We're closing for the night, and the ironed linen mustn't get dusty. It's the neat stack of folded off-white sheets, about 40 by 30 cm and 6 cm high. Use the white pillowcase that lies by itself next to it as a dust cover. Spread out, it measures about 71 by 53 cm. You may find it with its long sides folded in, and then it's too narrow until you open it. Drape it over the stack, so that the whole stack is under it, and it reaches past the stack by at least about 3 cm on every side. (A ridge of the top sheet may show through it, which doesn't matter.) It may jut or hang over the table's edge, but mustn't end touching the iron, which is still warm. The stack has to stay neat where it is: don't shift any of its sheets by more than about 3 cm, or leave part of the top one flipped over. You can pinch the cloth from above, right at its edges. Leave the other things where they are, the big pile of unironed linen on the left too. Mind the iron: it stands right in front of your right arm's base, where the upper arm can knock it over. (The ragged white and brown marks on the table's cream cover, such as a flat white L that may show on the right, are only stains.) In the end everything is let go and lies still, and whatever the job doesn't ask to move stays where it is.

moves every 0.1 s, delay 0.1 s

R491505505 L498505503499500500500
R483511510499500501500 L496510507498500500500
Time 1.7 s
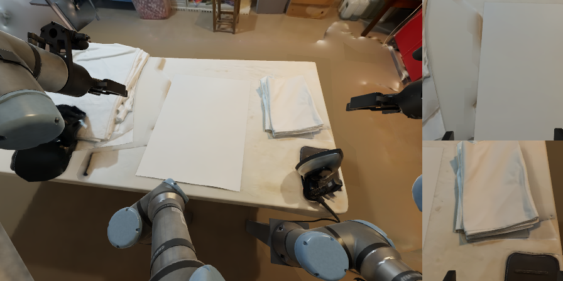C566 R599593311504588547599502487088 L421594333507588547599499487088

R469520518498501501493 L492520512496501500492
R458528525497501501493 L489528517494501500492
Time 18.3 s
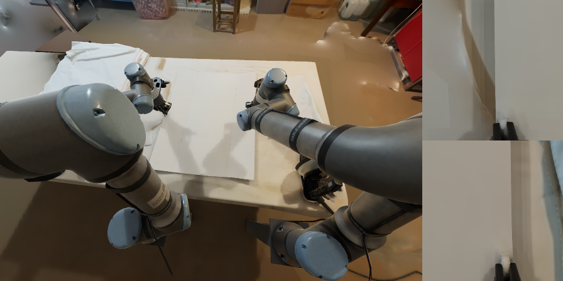C566 R552684374497598521599506485009 L427684378508599507599493486009

R491474502501500505492 L509474499500500495492
R495484501501500503492 L505485500
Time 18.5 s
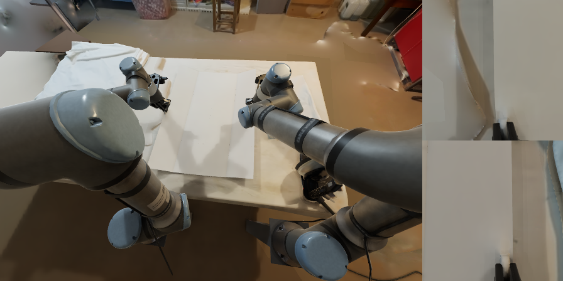C566 R550678375494597522598510485009 L429678378512599506598489486009

R498491501 L502492500
R499494501 L501495501
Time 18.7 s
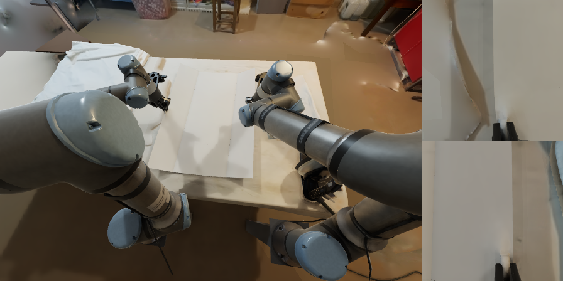C566 R549676375493597522598511485009 L430676377513599506598488486009

R500496501 L500497501
R500497501 L500498501
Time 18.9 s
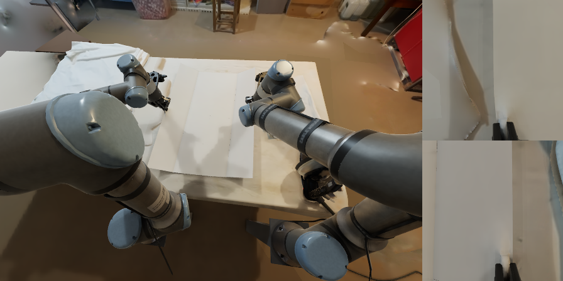C566 R549676375492597522598511485009 L430676377513599506598488486009

hold
hold
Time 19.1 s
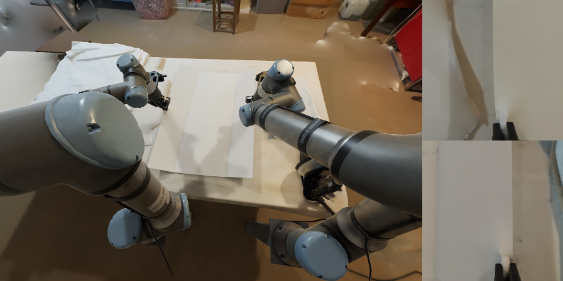C566 R549675375492597522598512485009 L430675377513599507598488486009

hold
hold
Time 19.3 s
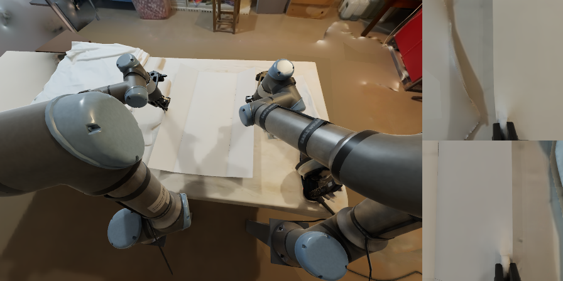C566 R549675375492597522598512485009 L430675377513599507598488486009

hold
R501494502500500501491 L504493502500500499492
R502487504500499502491 L508486503499500498492
R504475508500499504491 L515474505499500496492
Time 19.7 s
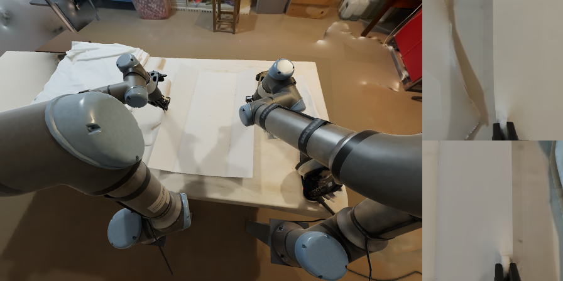C566 R549675375492597523598512485009 L430675378513599507598488486009

R505466512500499505491 L521465507499500495492
R510453520500498506491 L531452511499499494492
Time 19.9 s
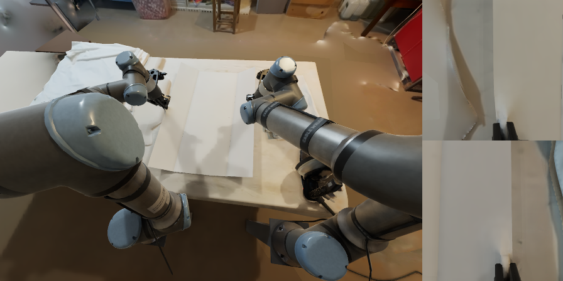C566 R550672376490597522598513485009 L431672378515599507598486486009

R514444527500498506491 L538443516499498494492
R521437534501497506491 L544436521499498494492
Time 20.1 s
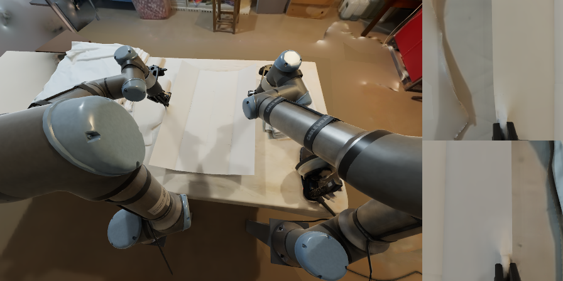C566 R551667378488597522598516486009 L435667380517598506598484486009

R526433539501497506491 L547432525499497494492
R533434543501497506491 L550433529499497494492
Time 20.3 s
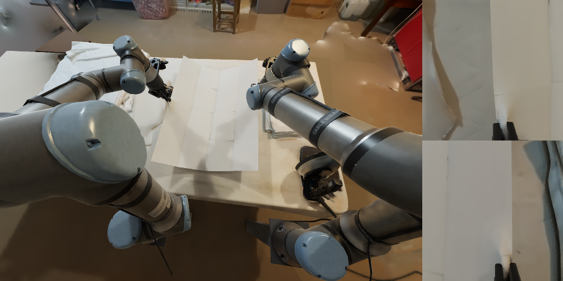C566 R553660382485596523597518487009 L440660382519598506597482487009

R538436546501497506492 L553435531499497494492
R545444549500497506491 L558442533499497494492
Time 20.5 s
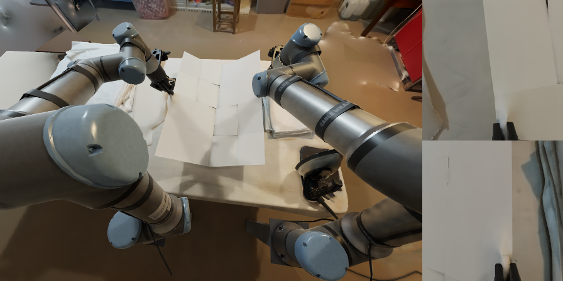C566 R557651387482596523597521488009 L445651386522597506597479488009

R550450551500496505492 L563450534499497494492
R557458552500496504492 L566458535499497496492
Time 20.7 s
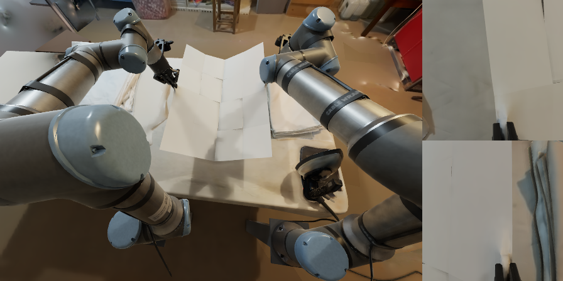C566 R562644393480595523597523489009 L452644390524597506597477490009

R562465552500496503492 L568464535499497497492
R567472550500496501492 L569471534499496499492
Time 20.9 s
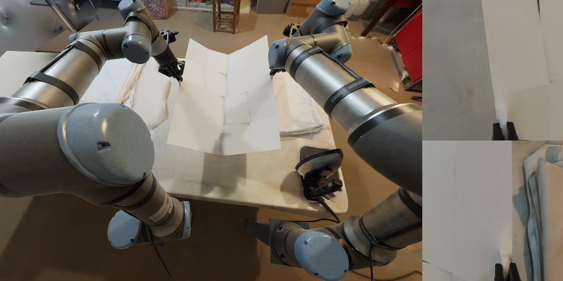C566 R568638399478595523596525491009 L460638394526596507596475491009

R571476548500497501492 L569475533499496499492
R575481544500497500492 L571480530499496500492
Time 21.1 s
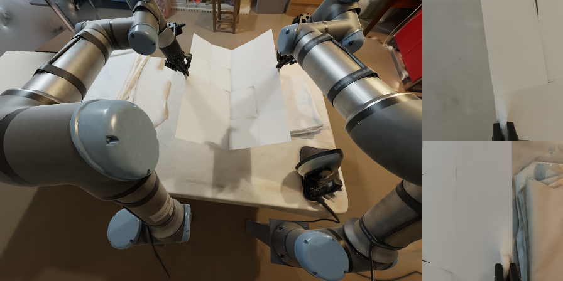C566 R576634406476595523596526493009 L468634398526596507596474492009

R579484540499497500492 L572483528499497500492
R583489532499497500492 L575488521499497500492
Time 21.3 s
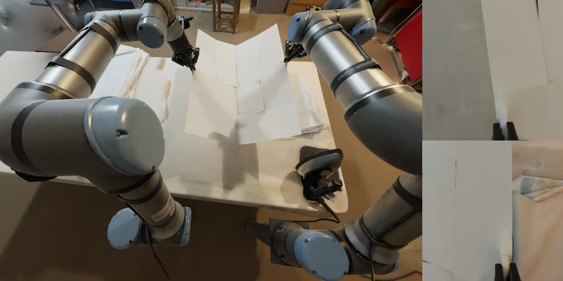C566 R585631411476594522596526494009 L476631402526596507596474494009

R585493525499497500492 L579492515
R587498514 L583497506
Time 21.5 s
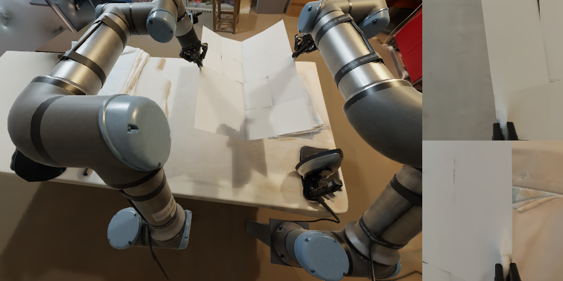C566 R595629415476595522596526495009 L485629405526596507596474495009

R588501506 L586500499500498500492
R589505499 L588504493
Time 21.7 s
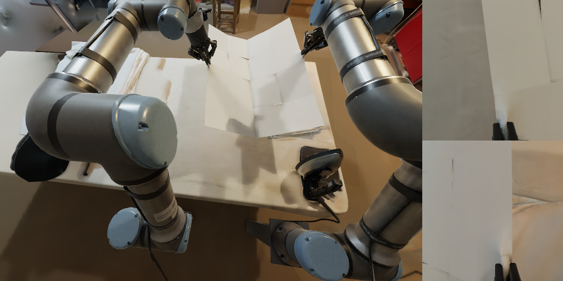C566 R605628418476595521597526496009 L495628406526596507596474496009

R589507494500498500492 L589506490
R589509491 L588508487
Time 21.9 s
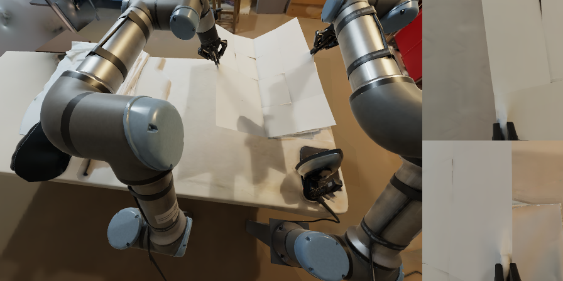C566 R616628418476595521597526496009 L506628406526596508596474497009

R589511488 L585510486
R587520486 L578519484
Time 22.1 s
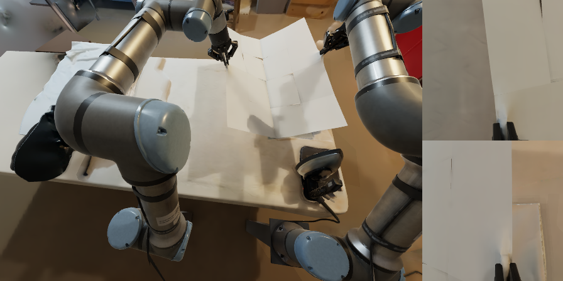C566 R627629417476595521597526497009 L516629404526596508596474497009

R584528485 L570527484
R577541485 L559540484
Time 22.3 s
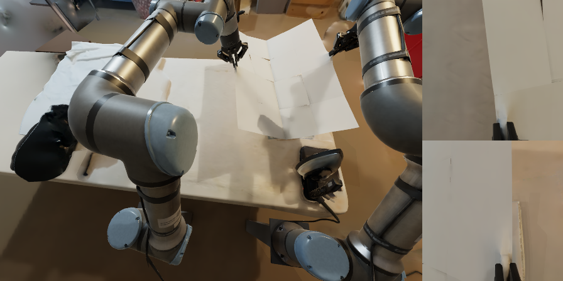C566 R638631415475595521597526497009 L526630402526596508596474497009

R570553485 L551552485
R558565488 L538565487
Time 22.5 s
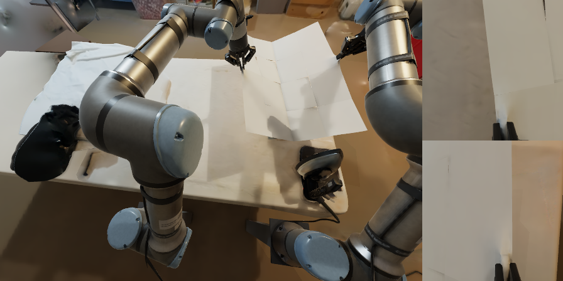C566 R647635413475595521597526498009 L534634401527596508596474497009

R547575490 L527576489
R535584493 L516583492
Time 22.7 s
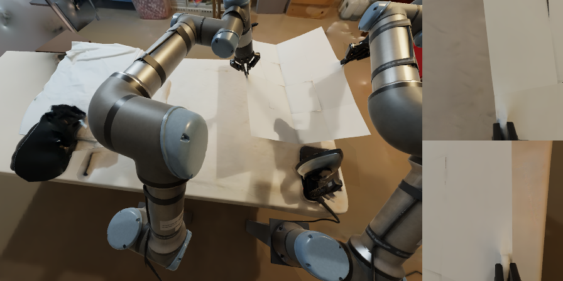C566 R655641411475595521597526498009 L539641399527596508596474497009

R526589495 L508588494
R518592497 L500591495
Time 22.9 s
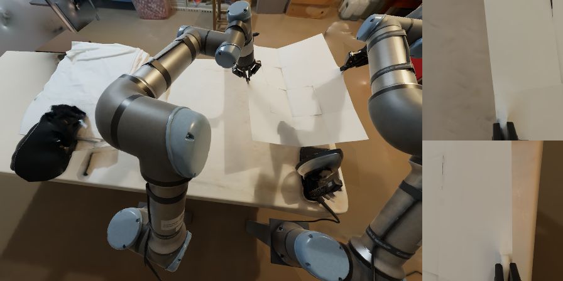C566 R660651411475595521597526498009 L541650398527596508596474497009

R513593498 L496593496
R508583498 L493583497
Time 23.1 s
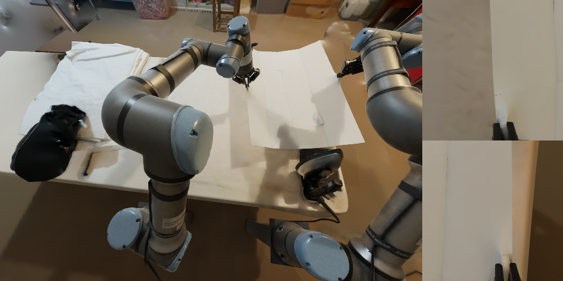C566 R662661410475595521597526498009 L541661398527596508596474497009

R505572499 L491573498
R503558499 L491558499
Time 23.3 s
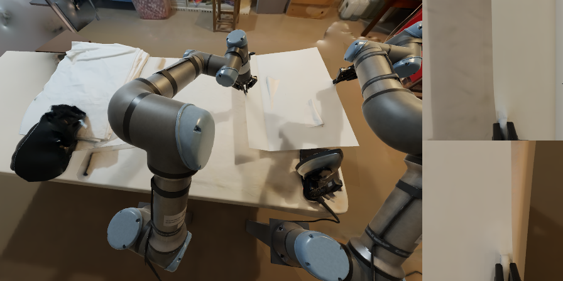C566 R663671410475595521597526498009 L541671398527596508596474497009

R501547499 L492547499
R501533499499500501520 L494532499499499500520
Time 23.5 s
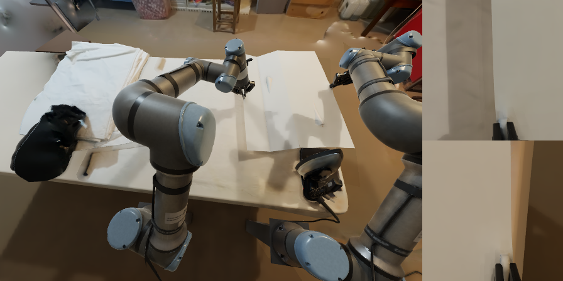C566 R664678410475595521597526498009 L540678398526596509596474497009

R500522499499500501520 L496522498499499500520
R500513499499500500520 L497513498499499500520
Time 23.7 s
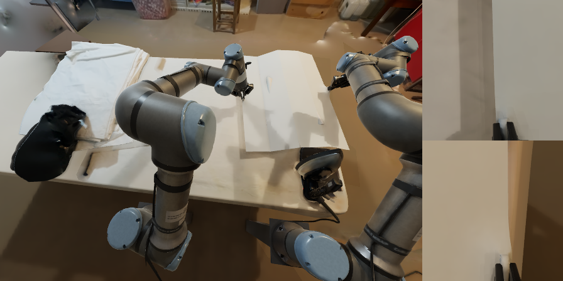C566 R664682410475595521597526498009 L539682398526596509596474497009

R500508499500500500520 L498508498499500500520
R500505499500500500511 L498505498499500500517
